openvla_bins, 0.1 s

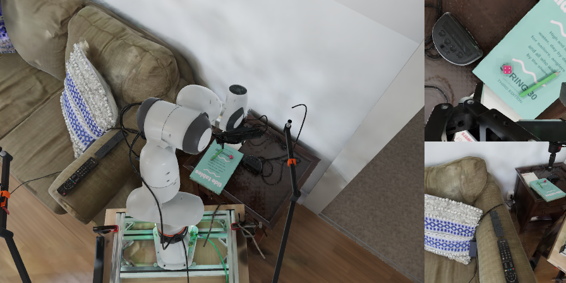R 89 19 1608, -2 63 78, -97 17 -17, 87. Camera 1596, -1 -45 -89

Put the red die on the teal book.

128 128 128 128 128 128 254
